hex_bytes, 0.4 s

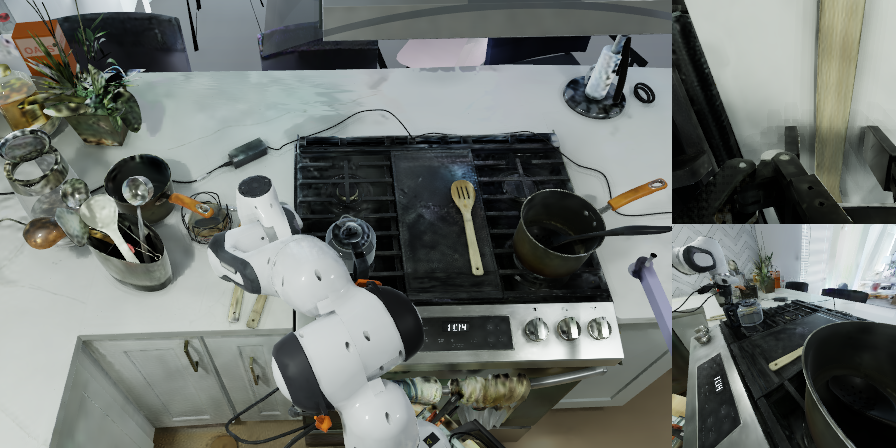R -164 1191 707, 0 100 0, -97 0 23, 41. Camera 1206, 0 81 59, 100 0 0

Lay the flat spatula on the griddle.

8088027FC800800800FB5
